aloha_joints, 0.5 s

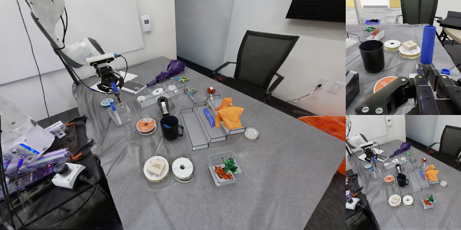R joints 3 25 26 -133 -62 84 -17, 393 -39 191, -4 -97 -24, -100 5 -1, 13. Camera 307 -658 536, 40 62 -67, 81 -58 -6
[0.053, 0.430, 0.447, -2.328, -1.087, 1.463, -0.291, 0.15]

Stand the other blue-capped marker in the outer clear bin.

[0.052, 0.551, 0.417, -2.294, -1.137, 1.491, -0.219, 0.00]
